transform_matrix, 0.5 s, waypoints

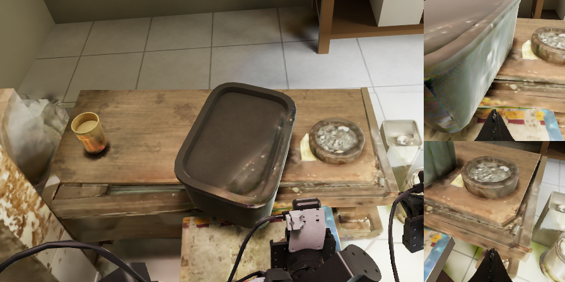R 404 -212 76, 85 34 -39, 37 -93 -1, 0. L 361 -17 75, 94 16 -29, 15 -99 -4, 0. Camera 0 7 722, 63 16 -76, 10 -99 -13
right matrix: 0.364 0.371 0.854 0.404 0.139 -0.929 0.344 -0.212 0.921 -0.006 -0.390 0.076; gripper: 0.000
left matrix: 0.298 0.151 0.943 0.361 0.003 -0.988 0.157 -0.017 0.955 -0.044 -0.294 0.075; gripper: 0.000

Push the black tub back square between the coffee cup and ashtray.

right matrix: 0.216 0.426 0.878 0.424 0.099 -0.905 0.415 -0.182 0.971 -0.003 -0.238 0.082
left matrix: 0.166 0.197 0.966 0.399 0.013 -0.980 0.197 -0.034 0.986 -0.020 -0.165 0.069
